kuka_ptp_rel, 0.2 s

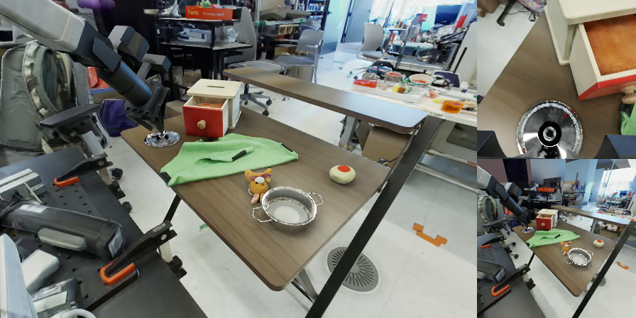R joints 23 130 92 -12 0 0, 502 210 44, 59 25 -77, 39 -92 0, 35. Camera 280 -365 330, 57 61 -55, 74 -67 3

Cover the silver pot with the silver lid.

PTP_REL {A1 0.14, A2 2.54, A3 1.86, A4 0.83, A5 0.00, A6 0.11}
GRIP(36.9)
